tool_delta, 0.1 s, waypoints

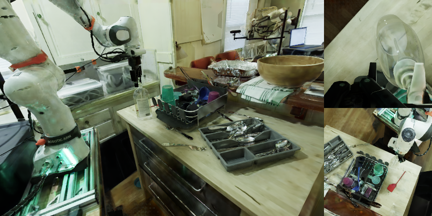R -169 262 907, -2 100 0, 14 0 99, 63. Camera 490, -4 43 90, 99 10 0

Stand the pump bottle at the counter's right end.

R495503507501497499499
